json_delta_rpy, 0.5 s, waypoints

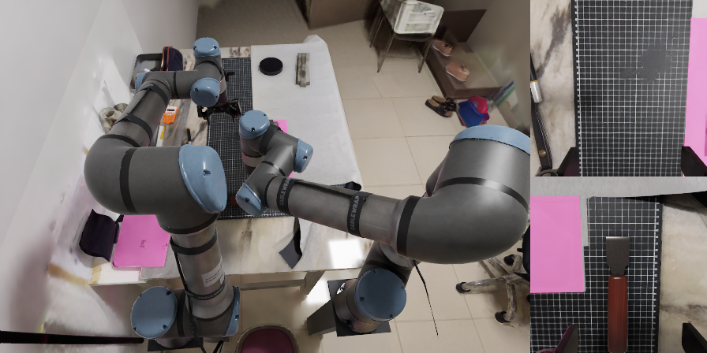R 376 9 140, -1 0 -100, -100 1 1, 88. L 635 127 172, 0 0 -100, -1 -100 0, 88. Camera -98 7 987, 51 -3 -86, -7 -100 -1

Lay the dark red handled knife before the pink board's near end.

{"right": {"position": {"x": 0.0, "y": -0.5, "z": 3.1}, "rotation": {"roll": 0.2, "pitch": 0.0, "yaw": -0.2}}, "left": {"position": {"x": 0.2, "y": -0.2, "z": -0.2}}}
